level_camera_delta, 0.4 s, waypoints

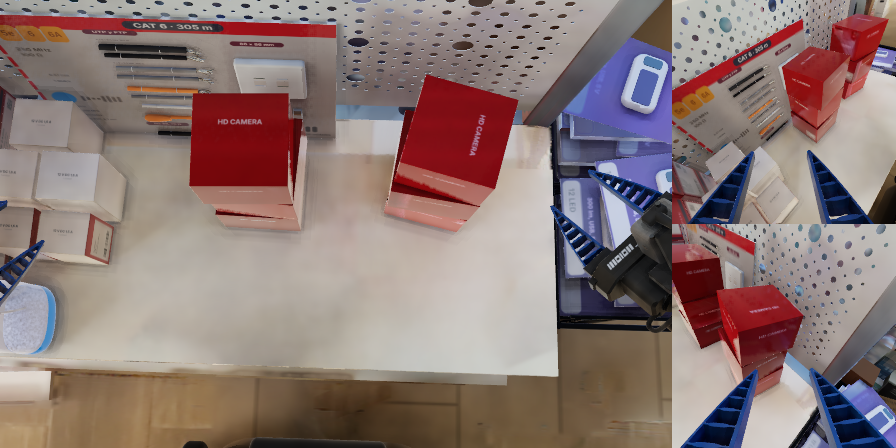R 262 727 173, -55 44 71, 72 -18 67, 51. L -326 693 130, 60 46 66, 68 14 -72, 51. Camera 994, 0 98 19, 100 0 0

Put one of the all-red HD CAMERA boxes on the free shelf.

R356479535487455471499 L587512569492544524499
